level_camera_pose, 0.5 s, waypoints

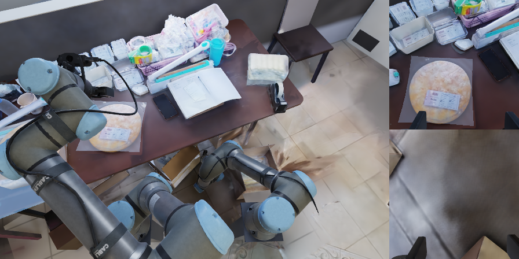R 75 1745 663, -6 91 41, -15 39 -91, 87. L -336 630 472, -2 86 51, 100 1 3, 87. Camera 1074, 0 88 47, 100 0 0
R519936416494591541485539409087 L416658368498586551600501503087

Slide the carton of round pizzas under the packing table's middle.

R521932418472589536522542412088
